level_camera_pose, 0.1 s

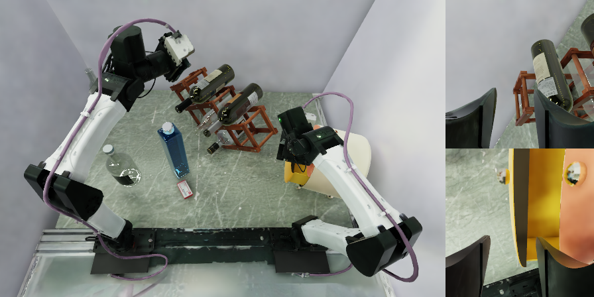R 261 652 367, 25 83 51, 95 -12 -28, 48. L -99 427 574, 68 14 72, 54 56 -62, 40. Camera 854, 3 85 52, 100 -4 0
R565663342525583551595488472048 L475607393568514572554556438040

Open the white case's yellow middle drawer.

R565663342526583550595488471048 L475606393568514572554557438040
